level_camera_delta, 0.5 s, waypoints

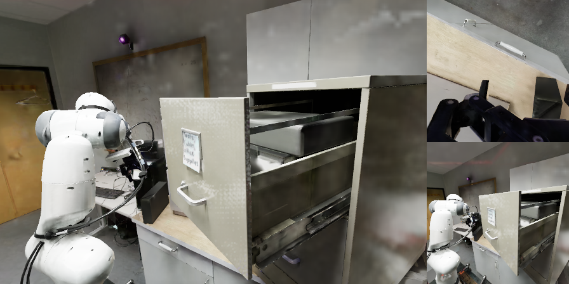R -411 430 1034, 26 96 -8, -94 27 22, 87. Camera 756, -1 23 97, 100 5 0

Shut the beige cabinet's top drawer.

R576428310491505465501
